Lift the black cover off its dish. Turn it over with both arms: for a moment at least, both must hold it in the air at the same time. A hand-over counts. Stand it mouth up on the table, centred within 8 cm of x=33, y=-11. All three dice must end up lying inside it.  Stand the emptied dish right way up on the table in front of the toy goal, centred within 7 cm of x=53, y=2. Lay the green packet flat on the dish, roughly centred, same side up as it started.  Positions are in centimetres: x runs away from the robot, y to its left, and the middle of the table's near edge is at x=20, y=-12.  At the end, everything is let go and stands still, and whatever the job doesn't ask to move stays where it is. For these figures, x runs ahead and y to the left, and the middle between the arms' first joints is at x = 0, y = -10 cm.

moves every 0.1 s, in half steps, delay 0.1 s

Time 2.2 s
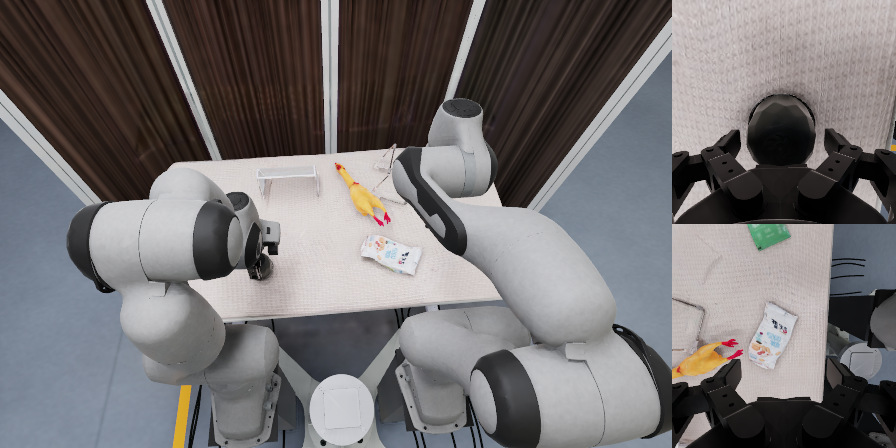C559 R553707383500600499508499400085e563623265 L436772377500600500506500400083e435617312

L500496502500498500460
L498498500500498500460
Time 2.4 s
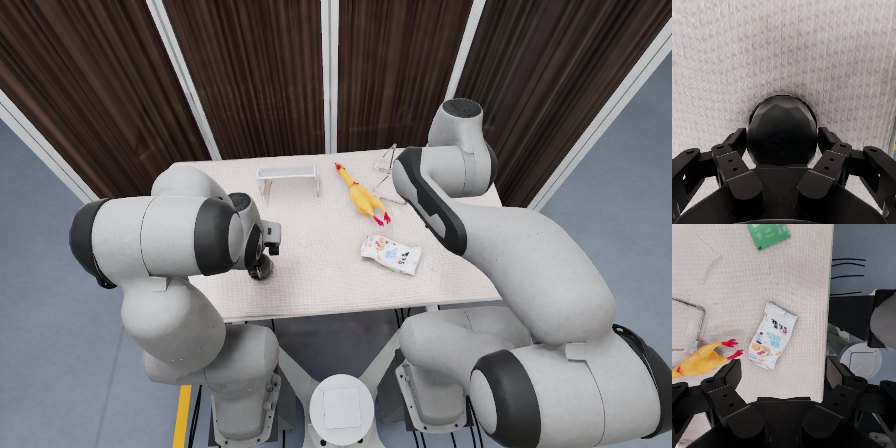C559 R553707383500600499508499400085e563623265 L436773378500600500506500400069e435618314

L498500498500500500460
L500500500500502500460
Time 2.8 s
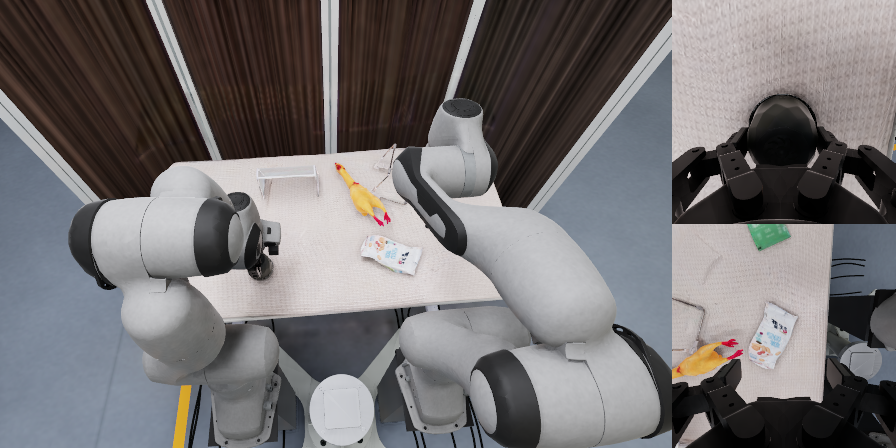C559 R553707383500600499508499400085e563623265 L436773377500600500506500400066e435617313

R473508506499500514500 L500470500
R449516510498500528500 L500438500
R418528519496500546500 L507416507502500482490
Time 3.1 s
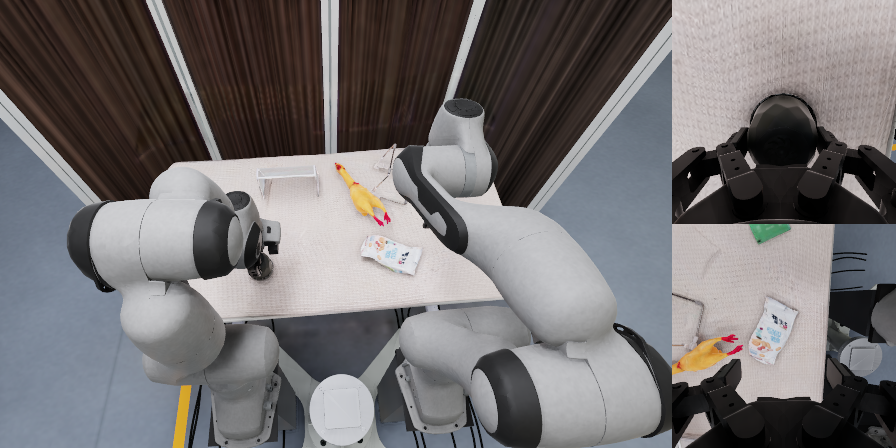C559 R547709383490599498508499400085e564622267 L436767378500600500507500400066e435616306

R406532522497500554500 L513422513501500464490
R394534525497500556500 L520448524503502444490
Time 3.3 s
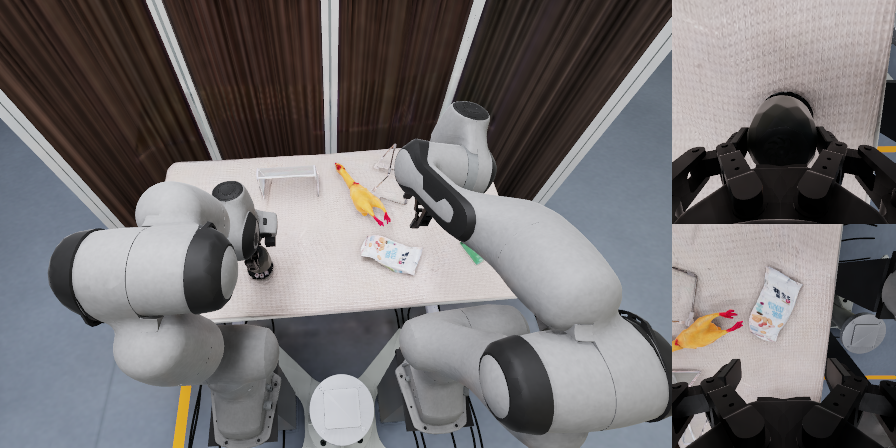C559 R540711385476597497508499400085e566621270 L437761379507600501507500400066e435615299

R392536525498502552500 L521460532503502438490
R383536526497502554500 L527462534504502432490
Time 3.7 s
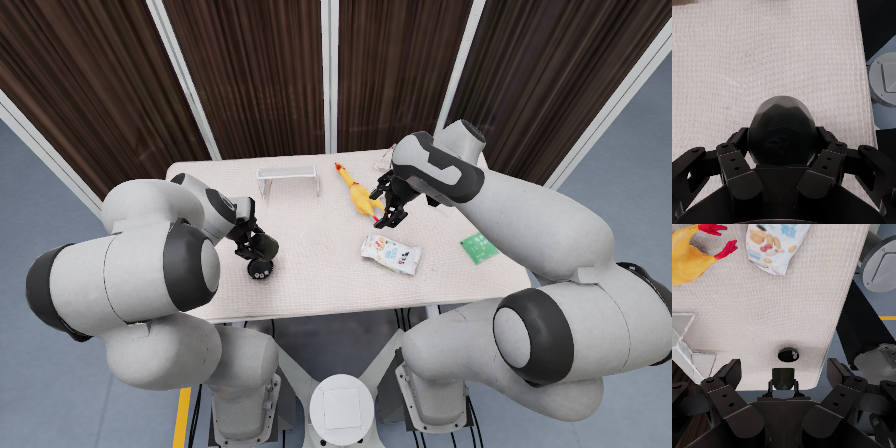C559 R517718389441580495508499400085e571617285 L441751384549587503507499400066e430615299

R385536532497502562500 L523462538505500436490
R383534532497502558500 L523460536505502436490
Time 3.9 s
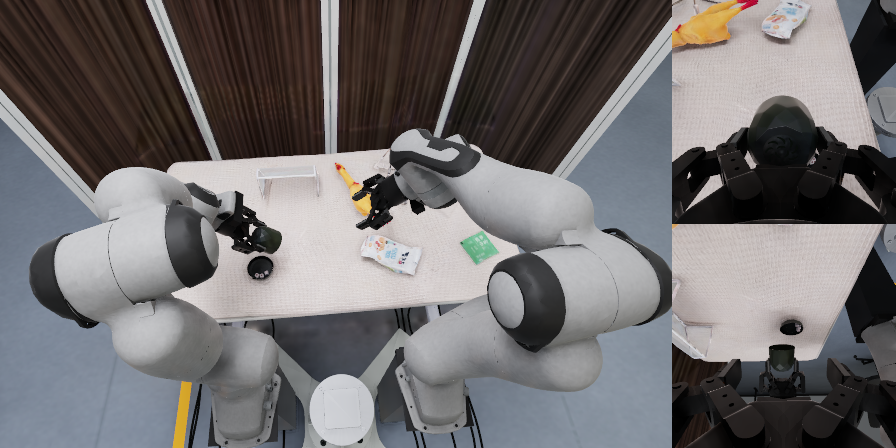C559 R505722391425565494508499400085e569616297 L444747387568573504507499400066e428616306

R385534530497502554500 L521458540506502434490
R391532531497502554500 L517462540506500434490
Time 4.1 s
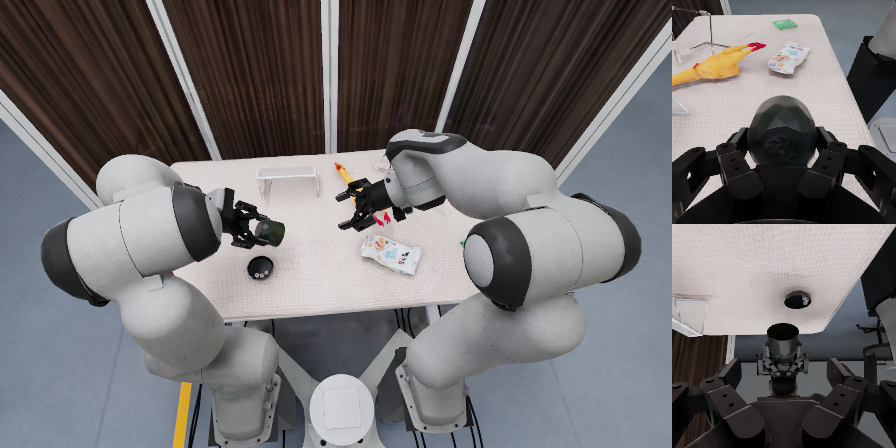C559 R490726395411544493507499400085e561616313 L447742392587550505507499400066e427620318

R399530528497502556500 L517464536505500436490
R418528525498502552500 L515468531505500444490
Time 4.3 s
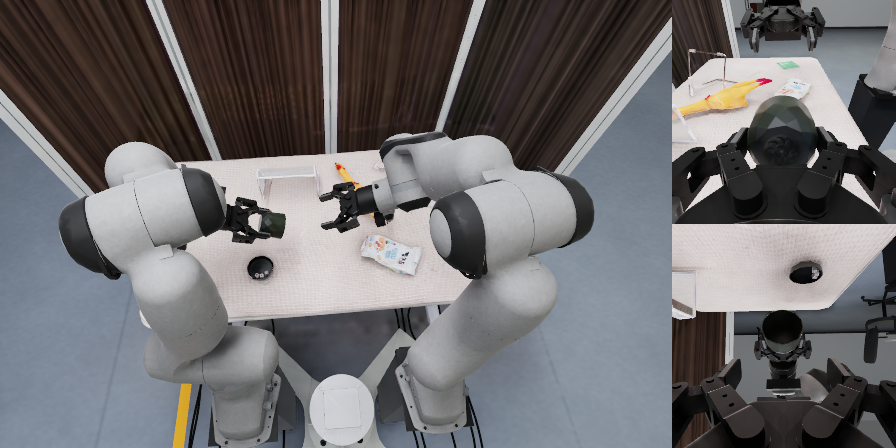C559 R482728396405530493507499400085e554618323 L448739394594533506507499400066e426623327

R426524522498500544500 L512468527504502452490
R444514517499500530500 L508478521503500466490
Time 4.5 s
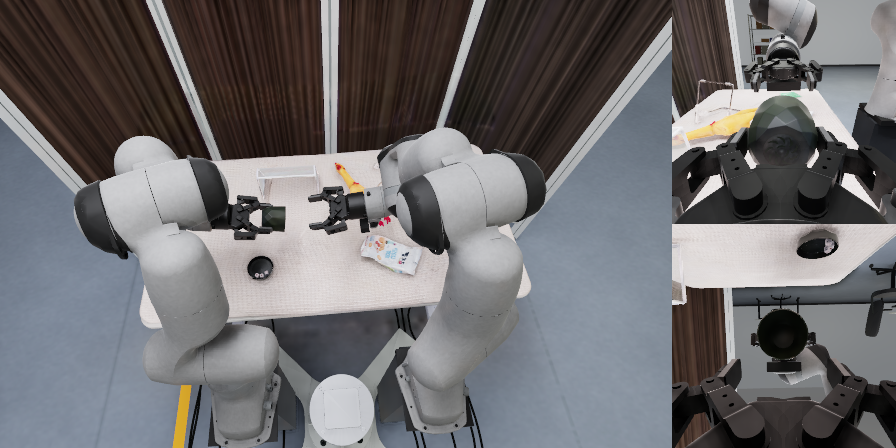C559 R474731398401513493507499400085e545624335 L450735397599514506507499400066e424628336

R463510515500500520500 L505484514502500476490
R485502509501502508500 L501492506503500490490
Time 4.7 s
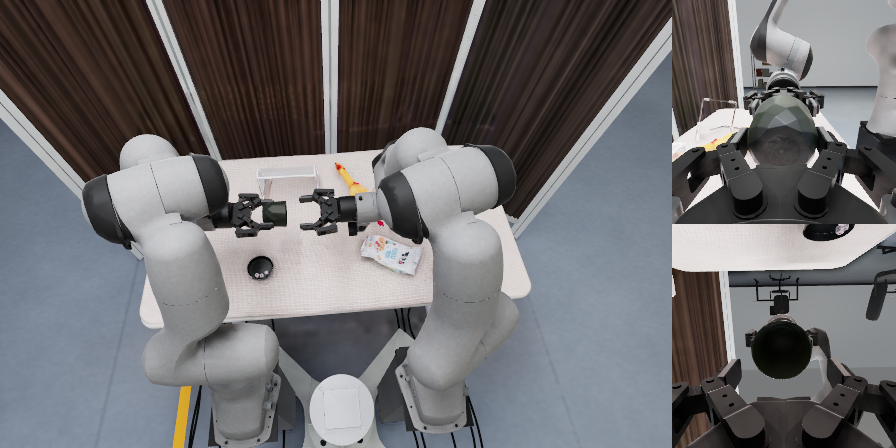C559 R468733400400503493507499400085e539629342 L451734399600503506506499400066e423632341

R496498502 L502496504
L500500502
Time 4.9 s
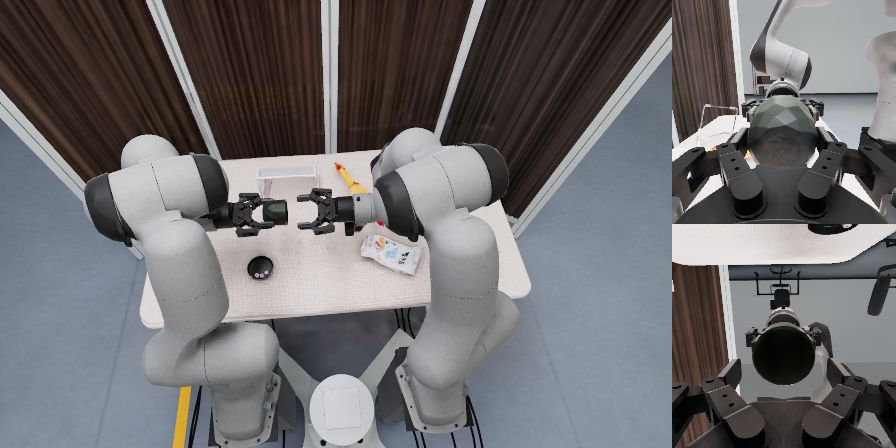C559 R467733400400500494506500400085e538630343 L451733399600500506506500400066e422633343

hold
hold
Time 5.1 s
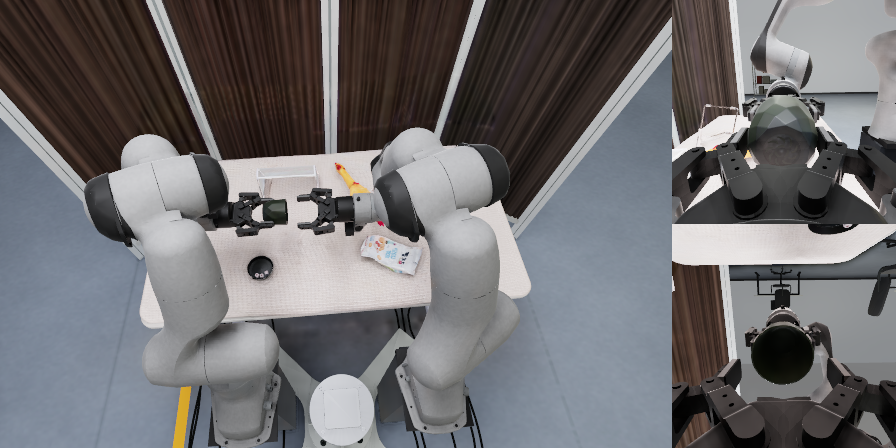C559 R467733400400500494506500400085e539630343 L451733399600500506506500400066e422633343

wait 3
R474498500
R446498499
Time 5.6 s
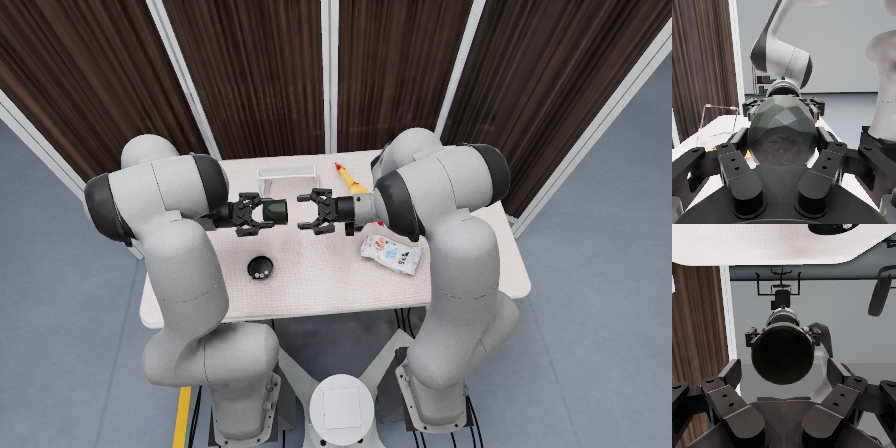C559 R466733400400500494506500400085e538630343 L451733399600500506506500400066e422633343

R434500498
R444502499
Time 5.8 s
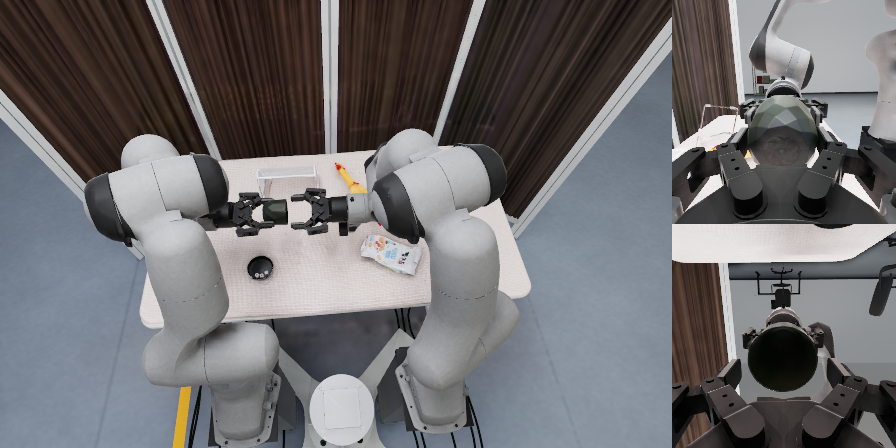C559 R460732400400500494506500400085e537630343 L451733399600500506506500400066e422633343

R478502504498500500460
R494502503498500500460
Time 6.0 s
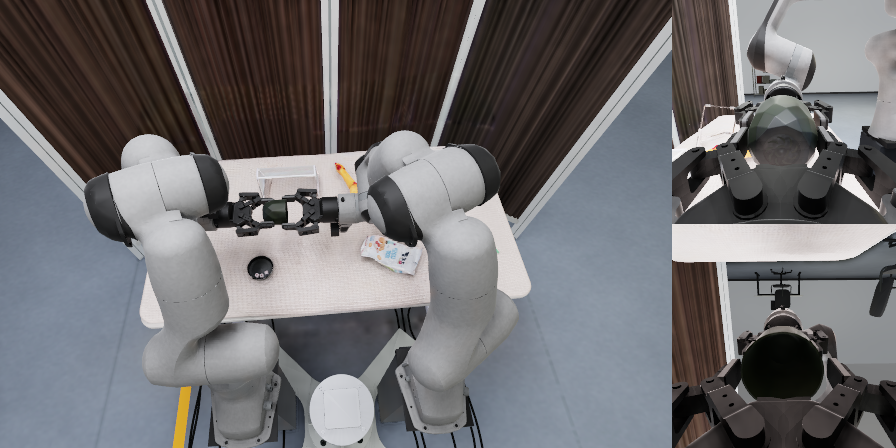C559 R455732400400500494506500400081e535630342 L451733399600500506506500400066e422633343

R502502502500500500460
R500502500500500500460
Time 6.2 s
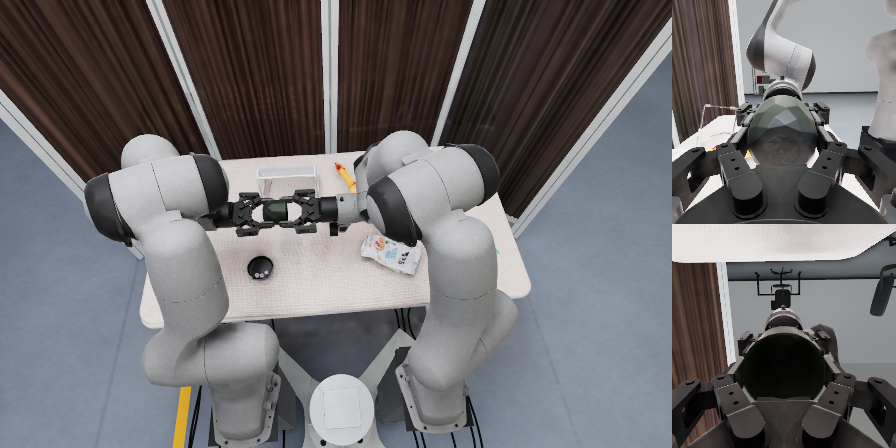C559 R455732400400500494506500400071e535630342 L451733399600500506506500400066e422633343

R500502500500500500460
R500502500500500500460
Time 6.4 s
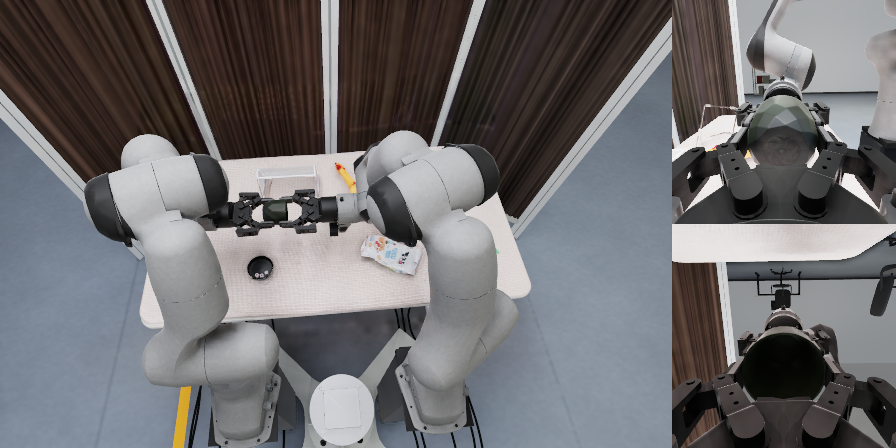C559 R455732400400500494506500400071e535630342 L451733399600500506506500400066e422633343

hold
hold
L498498500498500500519
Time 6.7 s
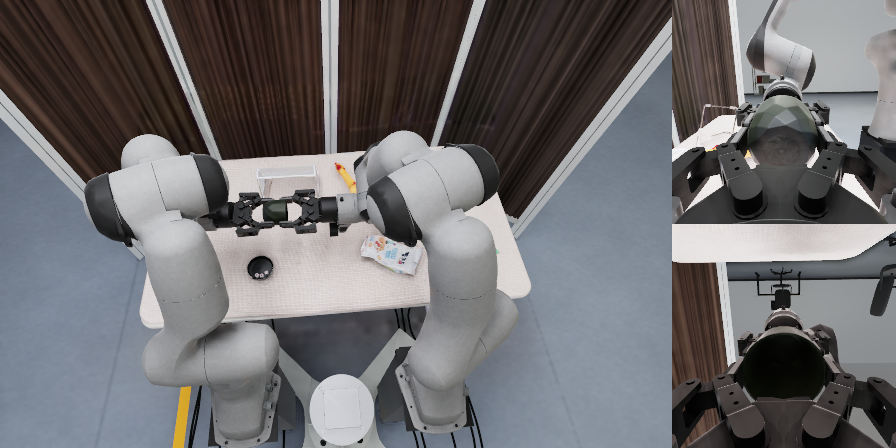C559 R455732400400500494506500400071e535630342 L451733399600500506506500400066e422633343

L498498500498500500519
L466498499500500500519
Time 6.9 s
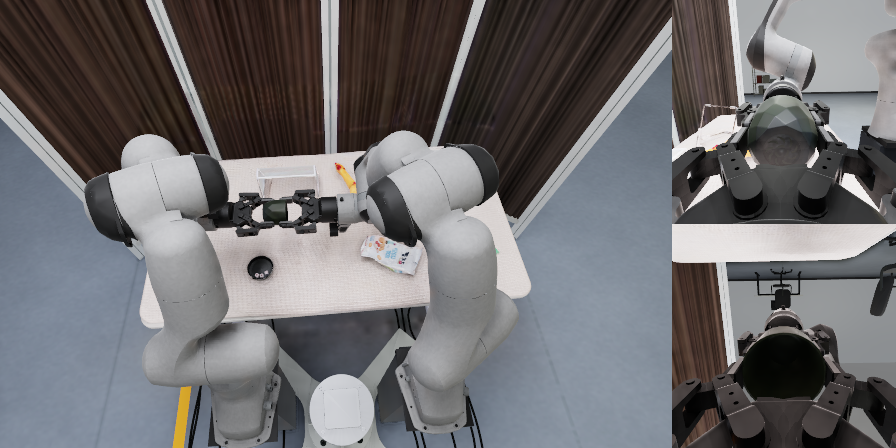C559 R455733400400500494506500400071e535630342 L451733399600500506506500400070e422633343

L432500496500500500512
R509510489501500486490 L413532485499502516460
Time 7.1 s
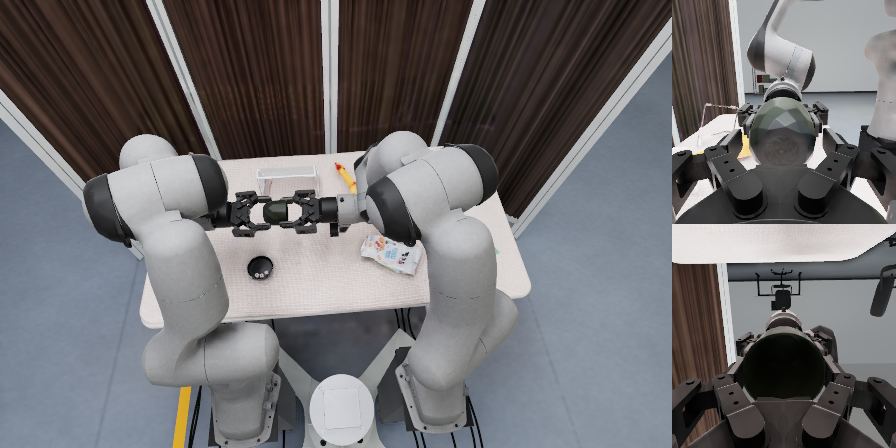C559 R455733400400501494506500400071e535630342 L445732399600501507507500400085e420634343

R518524477501500470490 L420566475499506534460
R525530470502500450490 L451598468499510554460
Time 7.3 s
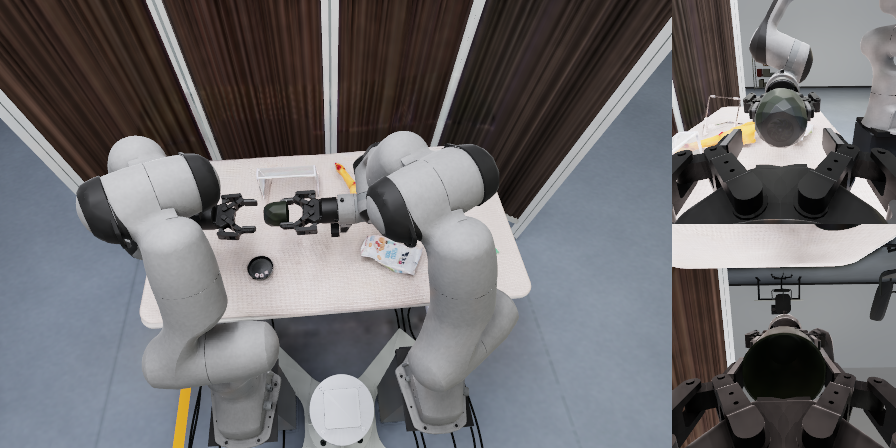C559 R457735399400507494506500400071e536629340 L437737397599508506506500400077e418634343

R523524470503498442490 L467610465499512564460
R525532470503498436490 L475604464501510560460
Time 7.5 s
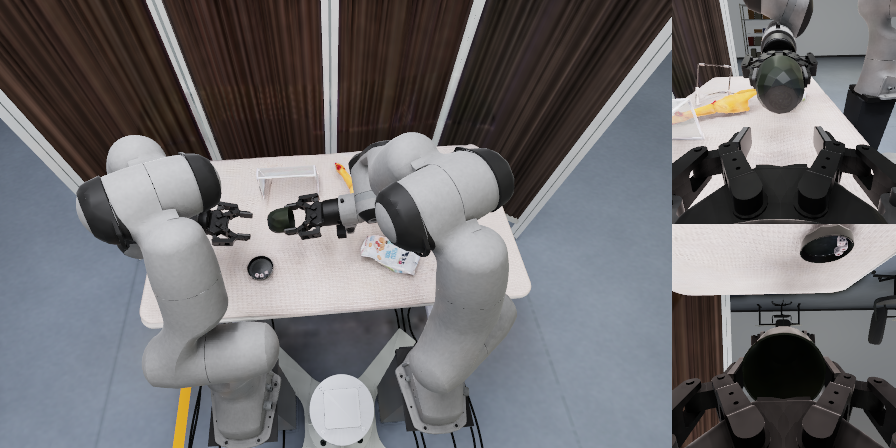C559 R459738396403526494506500400071e539625334 L432747394596529502502500400059e420633342

R527536466503500436490 L479590466500508552467
R531542464503500436490 L480566474499504536476
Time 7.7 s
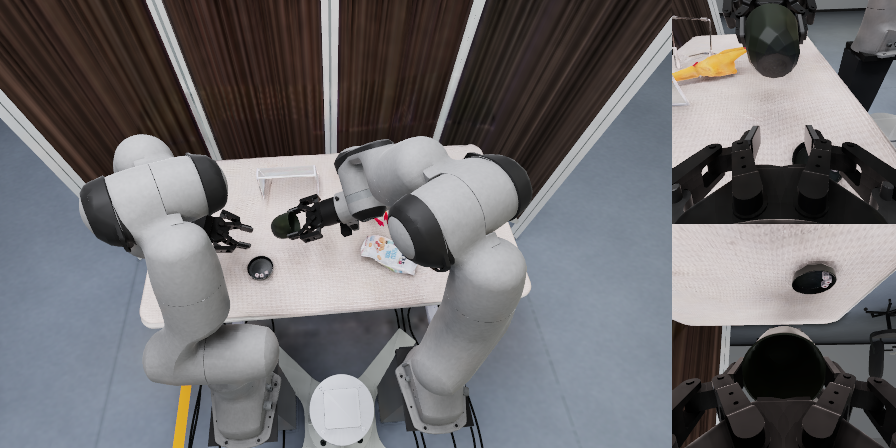C559 R463743393415552495506499400071e542620325 L429760389585552498497500400037e424630339

R529536464503500436490 L487546485500504526485
R531536466503500436490 L497518494501502510494
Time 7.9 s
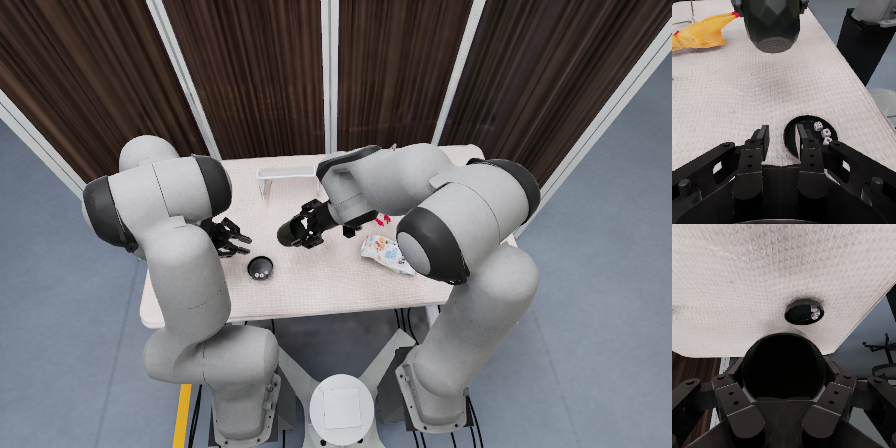C559 R465746390425566495506499400071e543619322 L428764388581559497496500400025e425630339

R535540465505500436490 L496506498
R535540465503500438490
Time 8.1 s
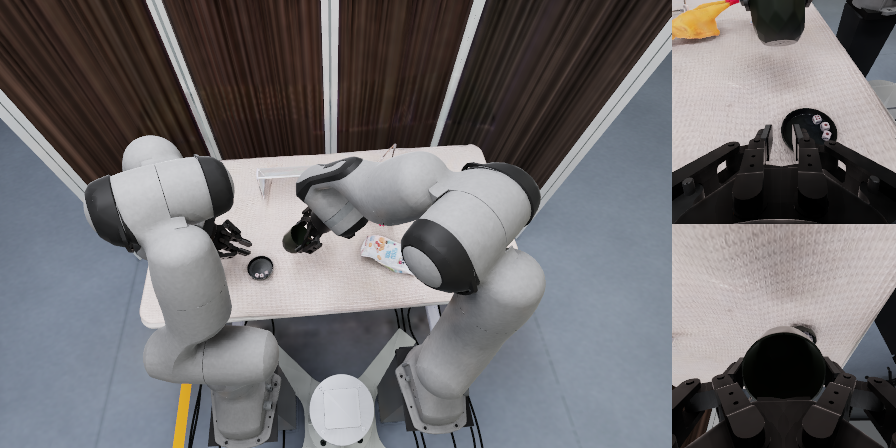C559 R469752385447585496506500400071e543618318 L427766387579561496496500400022e426629338

R530532472502500448490
R521516484503500464490
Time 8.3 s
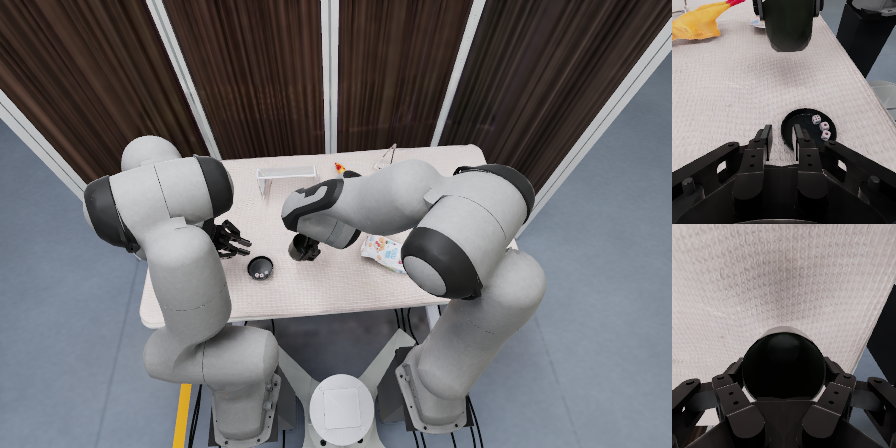C559 R471755382460591497506499400071e542618317 L427765387579561497496500400022e426629338

R521516488503500466490
R515512491502500476490
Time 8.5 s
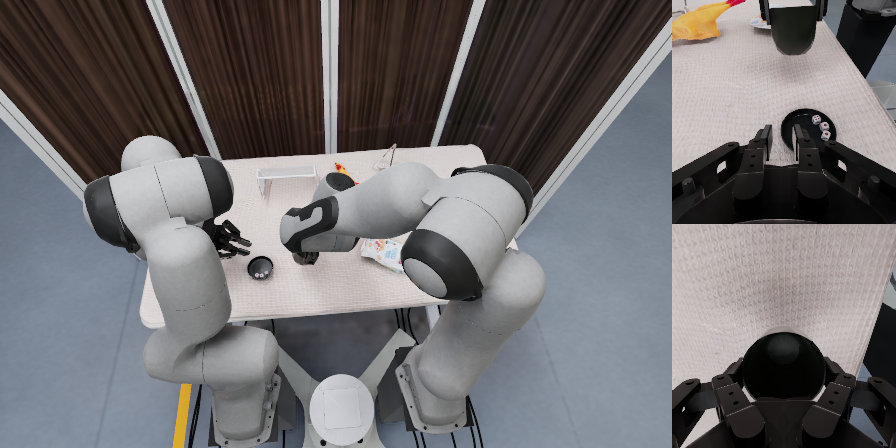C559 R473757381472596498506499400071e542618317 L427765387579561497496500400022e426629338

R519520486503500464490
R519534484503500464490
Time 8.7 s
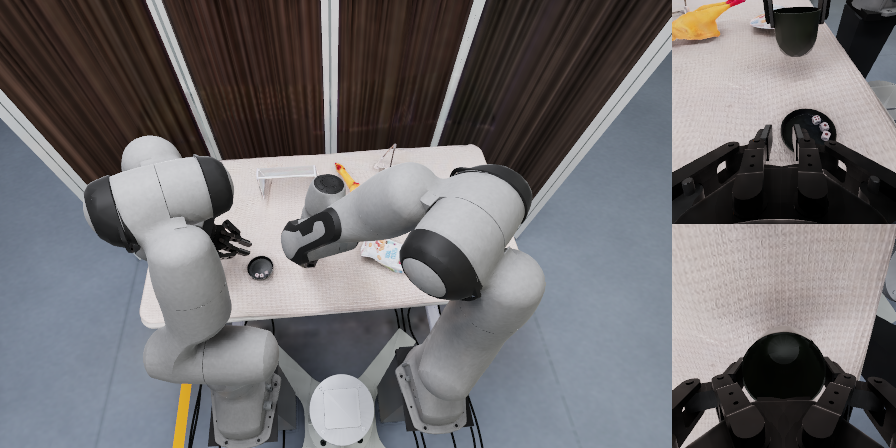C559 R475759379483599498507499400071e541619318 L427765387579561497496500400022e426629338

R522550482503500460490
R506550495504500480490
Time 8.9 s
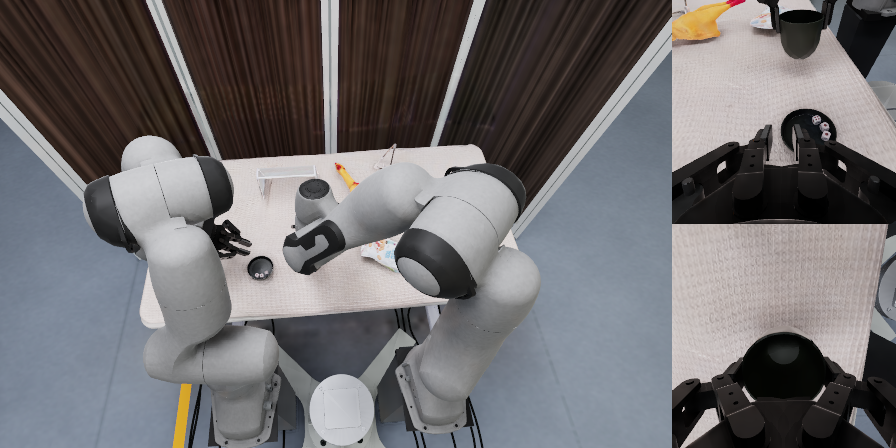C559 R478764376498600499507499400071e537620319 L427765387579561497496500400022e426629338

R502544504
R499528506
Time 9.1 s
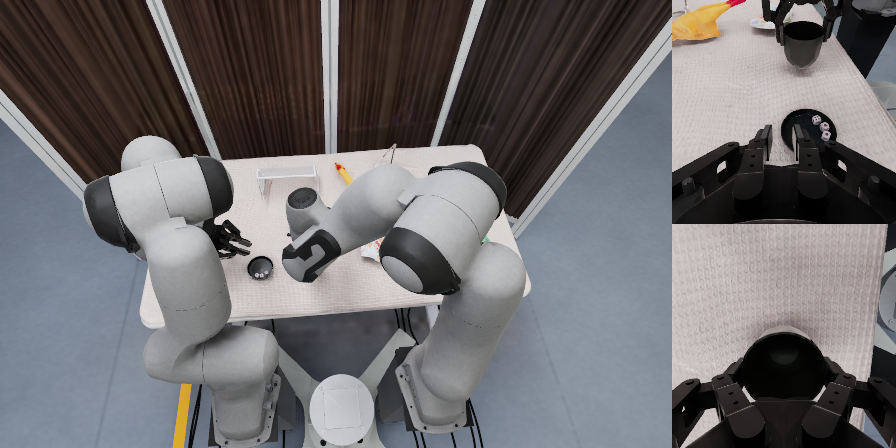C559 R478769377501600500506500400071e533622321 L427765387579561497496500400022e426629338

R500522500
R496508500
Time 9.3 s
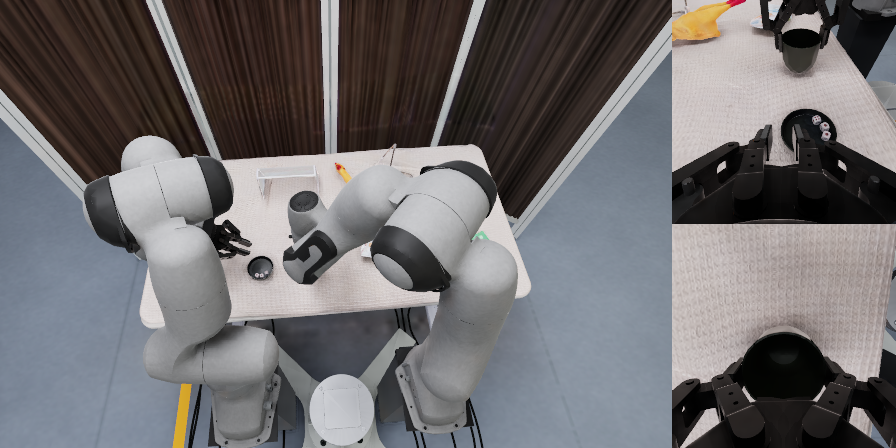C559 R478771376501600500506500400071e531623322 L427765387579561497496500400022e426629338

hold
hold
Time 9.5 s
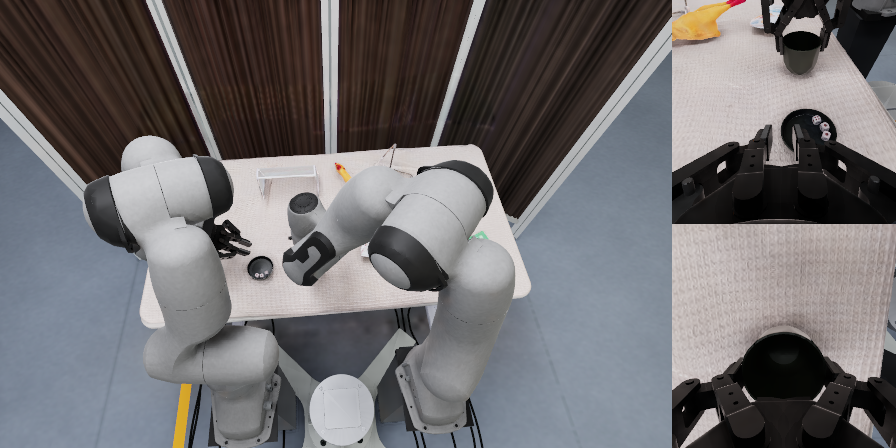C559 R478771376501600500506500400071e531623323 L427765387579561497496500400022e426629338

hold
hold
